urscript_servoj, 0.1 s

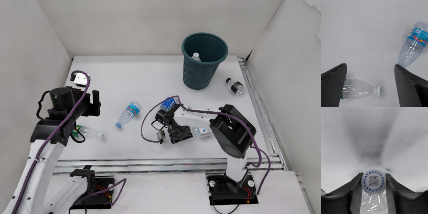R joints 48 111 69 -58 14 -53, 234 -142 29, 9 -29 -95, 97 24 2, 29. L joints -6 51 54 -33 1 5, 288 283 245, 86 -9 -51, -14 -99 -6, 67. Camera -108 11 854, 52 -2 -86, -2 -100 1
servoj([0.8417, 1.9302, 1.2037, -1.0129, 0.2522, -0.9302]) # right
rq_move(177) # right
servoj([-0.0982, 0.8929, 0.9390, -0.5803, 0.0184, 0.0938]) # left
rq_move(75) # left

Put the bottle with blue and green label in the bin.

servoj([0.8406, 1.9073, 1.2372, -1.0605, 0.2536, -0.9237]) # right
rq_move(255) # right
rq_move(76) # left
